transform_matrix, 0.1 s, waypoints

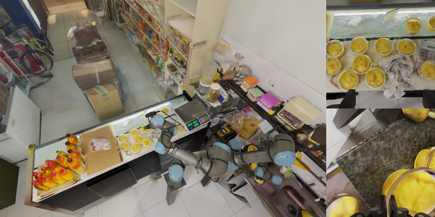R -249 -521 -106, 44 -24 -87, 76 -41 50, 7. L 373 364 425, 48 1 -88, 1 -100 -1, 88. Camera -321 567 1529, 58 -26 -77, -41 -91 0
right matrix: 0.475 0.761 0.442 -0.249 0.880 -0.411 -0.237 -0.521 0.001 0.502 -0.865 -0.106; gripper: 0.007
left matrix: 0.878 0.008 0.479 0.373 0.003 -1.000 0.011 0.364 0.479 -0.008 -0.878 0.425; gripper: 0.088

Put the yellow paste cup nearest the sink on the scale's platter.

right matrix: 0.475 0.762 0.440 -0.249 0.880 -0.410 -0.240 -0.521 -0.002 0.501 -0.865 -0.101; gripper: 0.006
